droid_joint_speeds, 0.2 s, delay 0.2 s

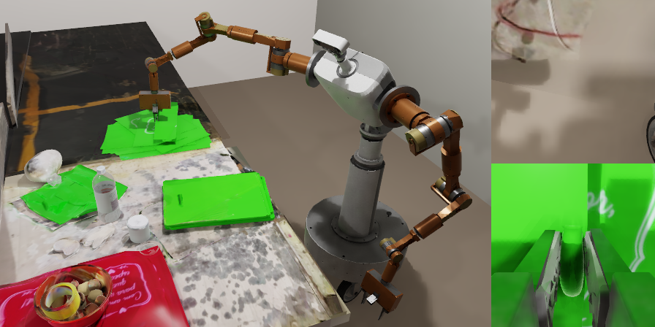R joints 50 11 -36 -53 109 67 -76, 734 -828 65, 4 -2 -100, 89 -45 5, 9. L joints 72 98 -93 -82 9 44 -17, 378 444 -369, 24 -3 -97, 1 -100 3, 84. Base. Camera 1445 1108 1129, -46 -69 -56, -84 55 0

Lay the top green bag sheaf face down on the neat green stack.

[0.13, -0.10, -0.04, -0.22, -0.20, -0.10, 0.18, 1.00, 0.00, 0.00, 0.00, 0.00, 0.00, 0.00, 0.00, 0.02, 0.000, 0.000, 0.01]
